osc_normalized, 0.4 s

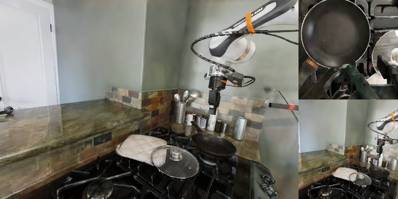R 410 -243 247, -6 27 -96, 3 96 27, 41. Camera 294 402 400, 60 -78 -19, -78 -62 7

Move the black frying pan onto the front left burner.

[-0.059, -0.325, -0.166, 0.168, -0.045, -0.001, 0.05]
